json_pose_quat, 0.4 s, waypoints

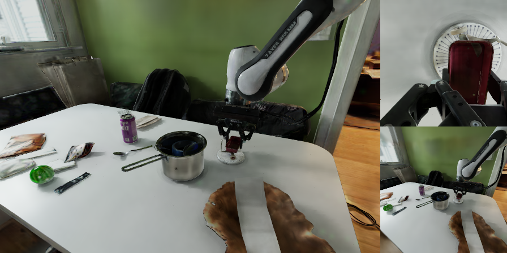R 629 45 51, 1 0 -100, 90 44 0, 50. Camera 242 575 434, 70 -57 -43, -64 -77 -3
{"arm": {"position": [0.629, 0.045, 0.051], "rotation": [0.004, 0.530, 0.848, 0.000], "gripper": 0.050}}

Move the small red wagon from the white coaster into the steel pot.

{"arm": {"position": [0.635, 0.074, 0.171], "rotation": [-0.001, 0.530, 0.848, -0.003], "gripper": 0.009}}
